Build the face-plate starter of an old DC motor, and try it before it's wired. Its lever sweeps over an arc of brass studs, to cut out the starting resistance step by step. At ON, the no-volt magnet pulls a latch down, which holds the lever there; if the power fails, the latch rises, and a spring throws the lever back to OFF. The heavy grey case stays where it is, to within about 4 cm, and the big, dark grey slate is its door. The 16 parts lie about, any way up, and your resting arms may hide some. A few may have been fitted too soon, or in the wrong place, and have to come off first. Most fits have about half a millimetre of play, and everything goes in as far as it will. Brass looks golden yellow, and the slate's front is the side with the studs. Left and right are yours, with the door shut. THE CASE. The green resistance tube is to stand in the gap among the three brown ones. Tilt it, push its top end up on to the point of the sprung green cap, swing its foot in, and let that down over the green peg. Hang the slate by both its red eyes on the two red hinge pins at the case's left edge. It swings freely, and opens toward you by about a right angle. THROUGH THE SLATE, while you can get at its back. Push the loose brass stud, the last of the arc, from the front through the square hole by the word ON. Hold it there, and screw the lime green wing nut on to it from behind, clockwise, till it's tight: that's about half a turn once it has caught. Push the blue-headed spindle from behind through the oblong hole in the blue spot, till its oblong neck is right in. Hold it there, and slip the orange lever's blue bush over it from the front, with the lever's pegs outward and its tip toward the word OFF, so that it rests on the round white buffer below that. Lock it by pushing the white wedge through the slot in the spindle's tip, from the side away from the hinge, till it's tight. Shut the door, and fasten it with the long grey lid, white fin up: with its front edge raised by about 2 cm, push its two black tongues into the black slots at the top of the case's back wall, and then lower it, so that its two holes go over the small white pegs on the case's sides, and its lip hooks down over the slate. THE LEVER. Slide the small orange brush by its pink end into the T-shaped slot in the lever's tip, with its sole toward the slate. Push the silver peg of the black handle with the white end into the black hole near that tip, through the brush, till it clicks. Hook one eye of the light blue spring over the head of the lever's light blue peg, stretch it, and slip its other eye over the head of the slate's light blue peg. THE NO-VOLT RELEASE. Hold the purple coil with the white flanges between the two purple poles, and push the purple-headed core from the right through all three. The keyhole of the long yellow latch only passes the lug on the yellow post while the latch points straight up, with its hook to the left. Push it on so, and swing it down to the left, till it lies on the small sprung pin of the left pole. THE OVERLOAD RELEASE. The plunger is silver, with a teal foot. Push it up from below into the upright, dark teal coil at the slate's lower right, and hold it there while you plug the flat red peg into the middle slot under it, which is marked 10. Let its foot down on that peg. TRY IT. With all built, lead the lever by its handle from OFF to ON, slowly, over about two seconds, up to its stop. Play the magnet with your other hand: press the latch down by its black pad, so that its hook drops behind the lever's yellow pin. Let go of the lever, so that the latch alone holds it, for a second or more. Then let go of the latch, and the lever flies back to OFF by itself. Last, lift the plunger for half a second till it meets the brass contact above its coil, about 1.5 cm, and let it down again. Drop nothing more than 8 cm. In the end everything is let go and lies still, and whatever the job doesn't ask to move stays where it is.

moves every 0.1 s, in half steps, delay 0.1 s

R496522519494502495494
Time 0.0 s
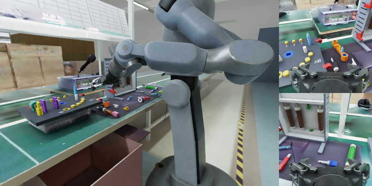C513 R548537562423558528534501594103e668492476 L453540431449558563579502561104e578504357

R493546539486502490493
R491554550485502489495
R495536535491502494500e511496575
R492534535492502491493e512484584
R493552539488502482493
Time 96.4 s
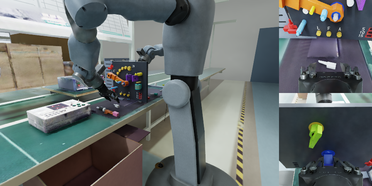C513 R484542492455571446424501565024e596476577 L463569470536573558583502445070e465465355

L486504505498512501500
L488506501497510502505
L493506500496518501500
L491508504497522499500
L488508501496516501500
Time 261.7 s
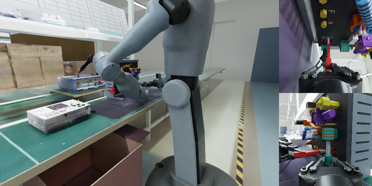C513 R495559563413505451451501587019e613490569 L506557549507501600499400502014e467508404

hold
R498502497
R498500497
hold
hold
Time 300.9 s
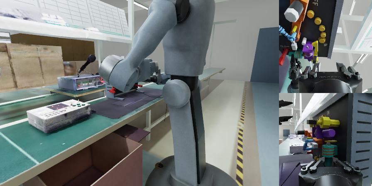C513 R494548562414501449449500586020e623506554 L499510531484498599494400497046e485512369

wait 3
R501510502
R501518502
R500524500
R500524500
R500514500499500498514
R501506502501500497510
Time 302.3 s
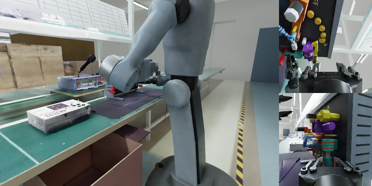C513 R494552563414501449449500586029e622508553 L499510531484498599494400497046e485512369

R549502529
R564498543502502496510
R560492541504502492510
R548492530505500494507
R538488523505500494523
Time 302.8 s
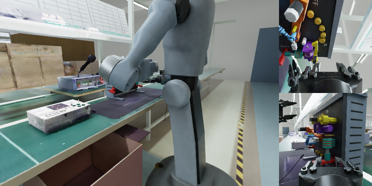C513 R506551570414505449449500586037e627503554 L499510531484498599494400497046e485512369

R532488519504500492522
R530486518504500492515
R523490513504500495500
R518494509
R513494508502500496500
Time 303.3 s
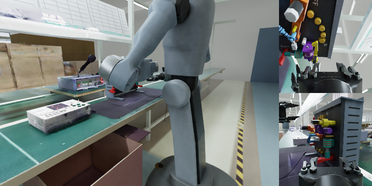C513 R513548574415511449449500586059e633496556 L499510531484498599494400497046e485512369

R512494506
R510494508
R511496505503500498500
R513496508
R510494508503500498500
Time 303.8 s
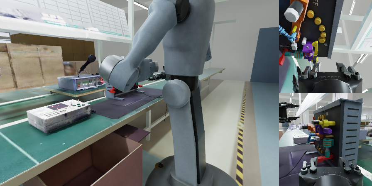C513 R516547576415514450449500586059e635494557 L499510531484498599494400497046e485512369

R505498504
hold
hold
hold
hold
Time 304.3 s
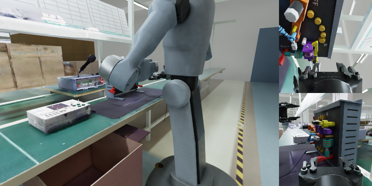C513 R517547577415515450449500586059e636492557 L499510531484498599494400497046e485512369

hold
hold
hold
hold
hold
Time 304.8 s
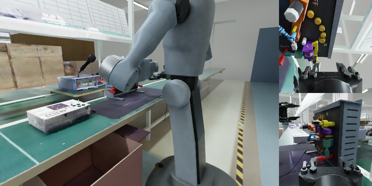C513 R517547577415515450449499586059e636492557 L499510531484498599494400497046e485512369

hold
hold
hold
hold
hold
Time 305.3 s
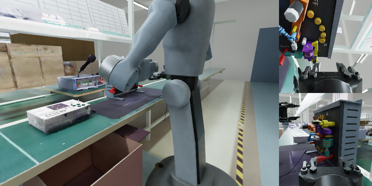C513 R517547577415515450449499586059e636492557 L499510531484498599494400497046e485512369

done
